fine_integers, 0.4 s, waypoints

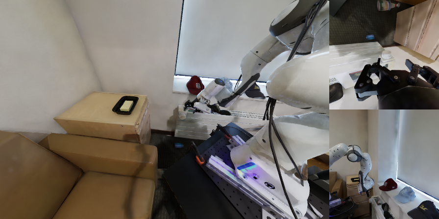R 476 -156 -43, 38 15 -91, 59 72 37, 85. Camera 72 400 480, 63 -45 -63, -54 -84 5
47560,-15571,-4342,9904,26197,4055,8483

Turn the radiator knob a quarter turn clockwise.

48131,-15452,-4089,9988,26118,4068,8540
